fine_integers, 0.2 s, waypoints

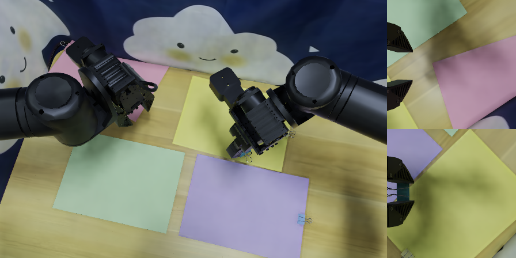R 367 -52 70, -1 0 -100, 68 -73 0, 30. L 391 215 109, 0 0 -100, 82 -58 0, 47. Camera 174 33 793, 29 6 -96, 19 -98 0
36684,-5208,6981,29241,11464,-99,2960,39148,21515,10878,-27898,-14409,-61,4665

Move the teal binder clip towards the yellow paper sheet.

37960,-2011,6107,28663,12842,-87,1854,39140,21506,10887,-27898,-14398,-75,4746
